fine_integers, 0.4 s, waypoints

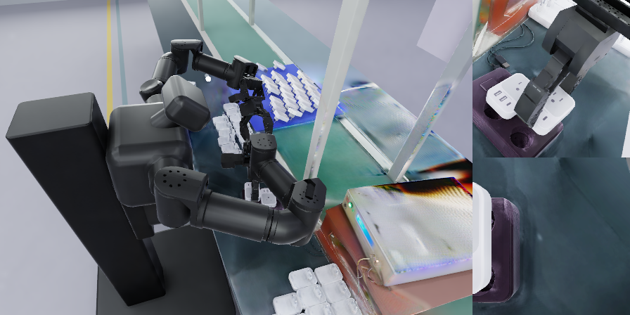R 291 8 90, 0 0 -100, 25 97 0, 82. L 356 141 223, 1 -74 -67, -53 56 -64, 105. Camera 22 -679 1002, 20 69 -70, 96 -28 0
29131,839,9010,-3960,-31138,-3,8202,35613,14110,22325,7432,-25889,11575,10519

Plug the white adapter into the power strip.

29152,798,7322,-3937,-31167,8,7042,35597,14105,22315,7437,-25884,11573,10507
